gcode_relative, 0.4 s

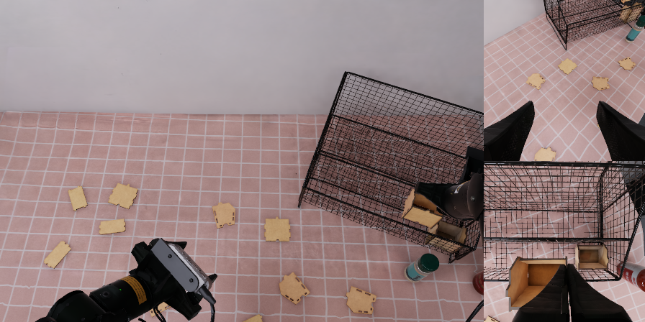R 324 -374 197, 31 -13 -94, -37 -93 1, 2. L 205 84 217, 50 -54 -67, -73 -69 1, 70. Camera 18 8 939, 47 0 -88, 0 -100 1

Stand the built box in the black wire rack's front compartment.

T1 G91 G1 X8.7 Y-4.4 Z-22.5 A0.0 B-0.1 C0.0 S0.0
T2 G91 G1 X3.3 Y-60.0 Z-55.1 A8.1 B27.2 C22.2 S70.2
